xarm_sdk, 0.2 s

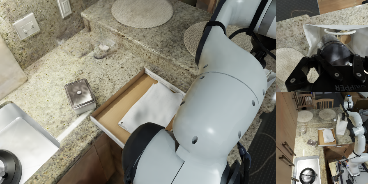R 738 -108 264, 10 -7 -99, -93 34 -12, 68. Camera 108 -24 804, 53 29 -80, 49 -87 0
arm.set_servo_cartesian([738.4, -108.3, 264.1, -173.1, -1.9, -110.0])
arm.set_gripper_position(644)

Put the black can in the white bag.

arm.set_servo_cartesian([744.6, -108.6, 233.9, -176.2, -0.1, -109.9])
arm.set_gripper_position(269)
